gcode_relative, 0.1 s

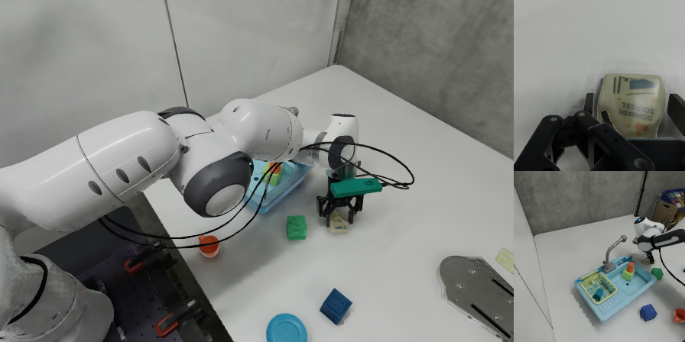R 701 -125 22, -21 -39 -90, -88 47 0, 74. Camera 191 -363 828, 41 53 -75, 79 -61 0

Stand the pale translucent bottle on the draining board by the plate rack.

G91 G1 X0.0 Y0.0 Z0.0 A0.0 B0.0 C0.0 S33.2
